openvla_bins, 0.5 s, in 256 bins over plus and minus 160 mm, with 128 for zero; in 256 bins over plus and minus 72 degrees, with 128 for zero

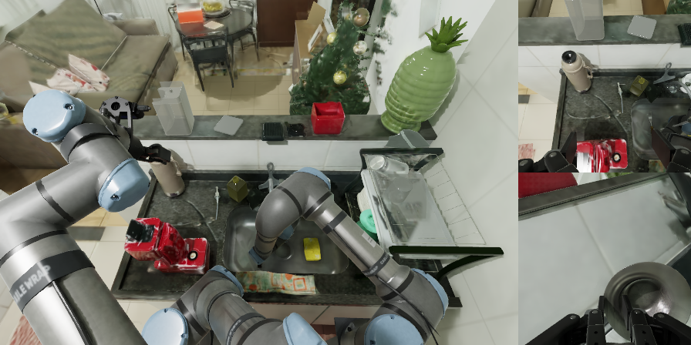R 257 24 1162, 53 -70 48, 77 63 8, 25. L -292 -30 662, 1 17 99, 100 0 -1, 87. Camera 1042, -3 -62 -79

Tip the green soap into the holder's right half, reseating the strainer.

158 91 86 125 122 135 43 128 128 128 128 128 128 254
